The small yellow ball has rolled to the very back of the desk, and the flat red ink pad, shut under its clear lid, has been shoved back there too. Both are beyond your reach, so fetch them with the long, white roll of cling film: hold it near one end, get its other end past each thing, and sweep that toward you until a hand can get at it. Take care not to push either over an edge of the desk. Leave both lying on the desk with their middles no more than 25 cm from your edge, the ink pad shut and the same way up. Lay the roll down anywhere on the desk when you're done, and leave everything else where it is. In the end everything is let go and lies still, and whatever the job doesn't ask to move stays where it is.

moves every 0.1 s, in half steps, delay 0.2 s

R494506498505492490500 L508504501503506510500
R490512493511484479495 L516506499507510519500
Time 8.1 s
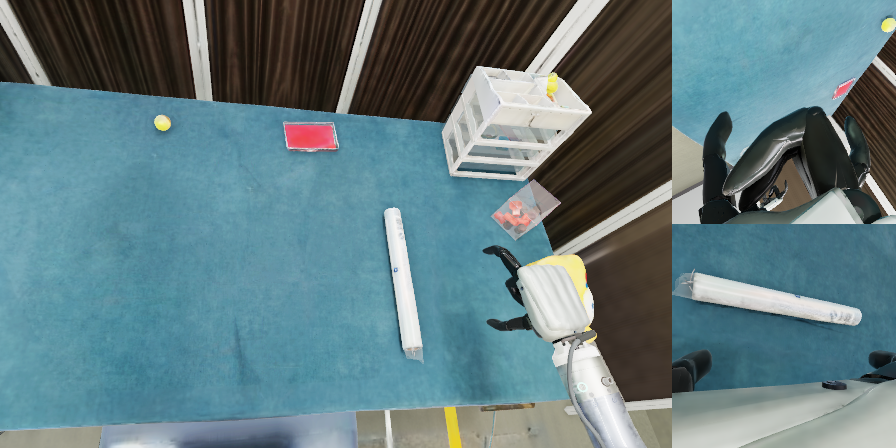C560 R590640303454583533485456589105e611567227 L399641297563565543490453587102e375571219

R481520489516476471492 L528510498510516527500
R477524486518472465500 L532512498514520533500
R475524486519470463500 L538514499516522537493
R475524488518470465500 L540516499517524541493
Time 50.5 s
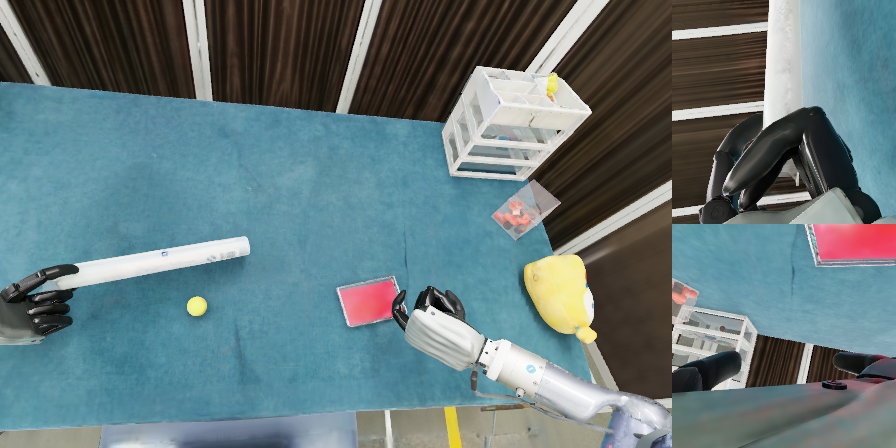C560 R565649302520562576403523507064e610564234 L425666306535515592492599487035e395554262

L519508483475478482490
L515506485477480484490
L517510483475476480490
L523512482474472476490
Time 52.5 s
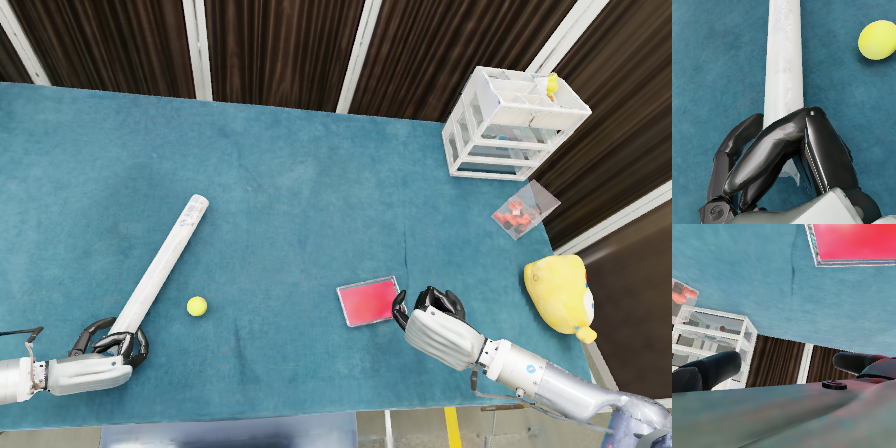C560 R565649302520562576403523507064e610564234 L442683291499570572592528473035e397594251

L502504496
L502504498
L500504498
L500504498
L500502498
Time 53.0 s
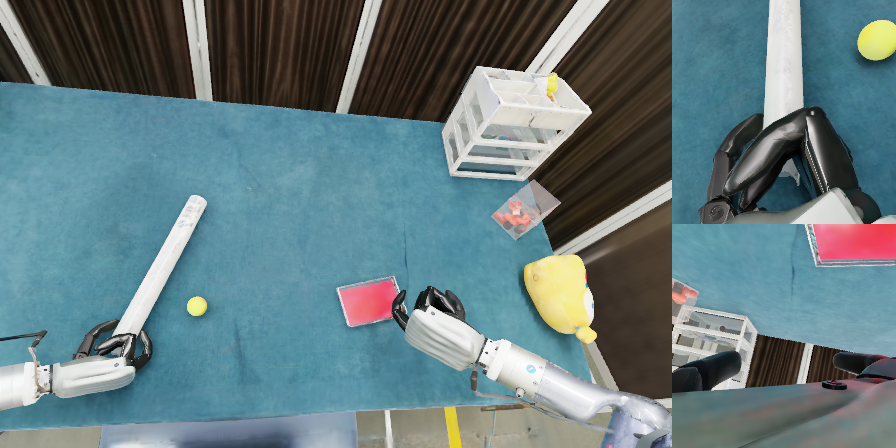C560 R565649302520562576403523507064e610564234 L443683291500569572593527475035e398598248

hold
hold
hold
hold
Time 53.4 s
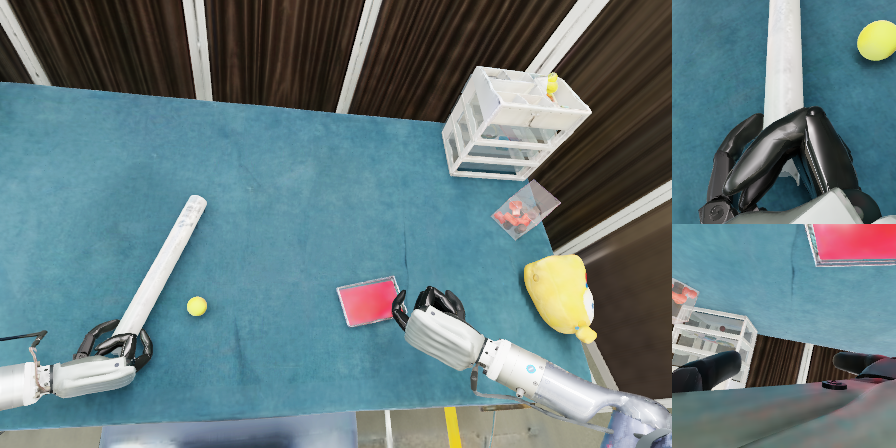C560 R565649302520562576403523507065e610564234 L443683291500569572593527475035e398598248

L500502498500500502529
L500502498500500502529
L500502498498500500521
L500504498498500500507
L502504498500502500506
L502504496500500502505
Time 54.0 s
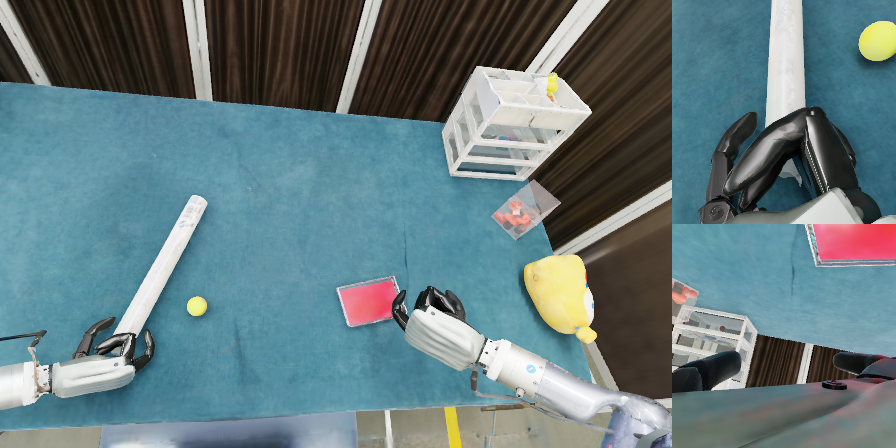C560 R565649302520562576403523507065e610564234 L443683291500569572593527475051e398598248

L502504496498500502505
L502478498498500500510
L502452498500502500510
L494422498500500500511
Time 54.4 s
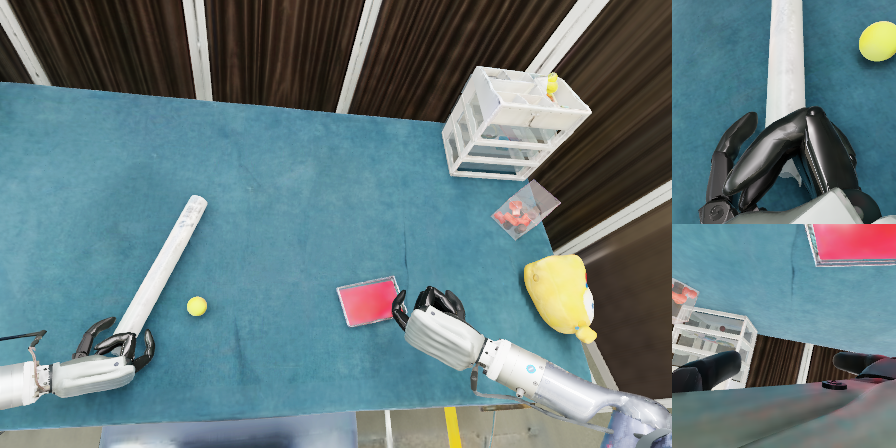C560 R565649302520562576403523507065e610564234 L443682290499570572593528474055e396594250

L486408499502498500509
L467410488502498498507
L452416475502500498505
L452432471500500500505
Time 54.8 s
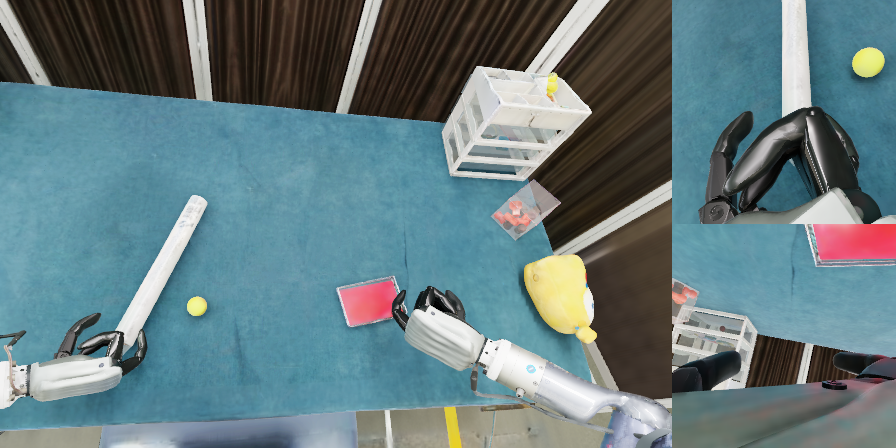C560 R565649302520562576403523507065e610564234 L441668288500570572593527474062e391581253

L459446477
L473462486
L483474491
L494484496
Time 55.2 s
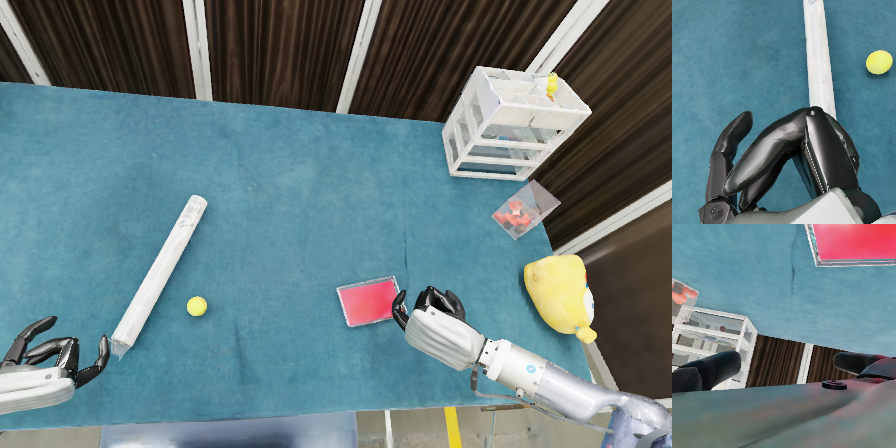C560 R565649302520562576403523507065e610564234 L432656282500570571592528473064e386569252

L498492500
L500494502
L500494502
L500494502
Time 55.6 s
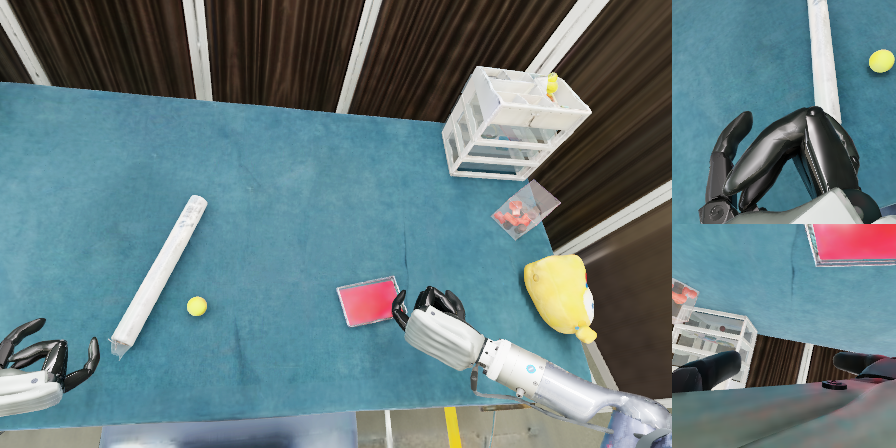C560 R565649302520562576403523507065e610564234 L431654282500570572592528473064e385568251

L502496502
L502496502
hold
hold
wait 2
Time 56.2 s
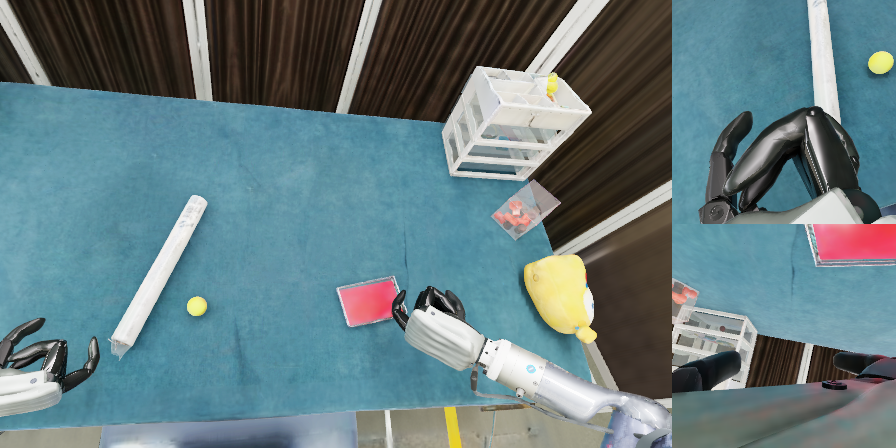C560 R565649302520562576403523507065e610564234 L431654282500570572592527474064e385567251

hold
hold
hold
hold
